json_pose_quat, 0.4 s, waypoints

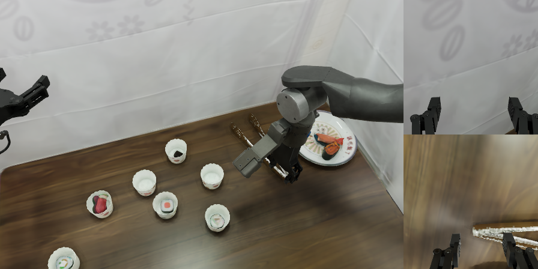R 398 -238 98, -5 -2 -100, 97 23 -5, 46. L 574 212 416, 82 -56 -14, -56 -83 0, 72. Camera 123 74 801, 52 -20 -83, -36 -93 0
{"right": {"position": [0.398, -0.238, 0.098], "rotation": [0.013, -0.621, -0.783, 0.021], "gripper": 0.046}, "left": {"position": [0.574, 0.212, 0.416], "rotation": [0.194, 0.722, -0.221, 0.627], "gripper": 0.072}}

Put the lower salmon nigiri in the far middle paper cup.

{"right": {"position": [0.411, -0.313, 0.095], "rotation": [0.008, -0.602, -0.798, 0.011], "gripper": 0.045}, "left": {"position": [0.574, 0.211, 0.416]}}
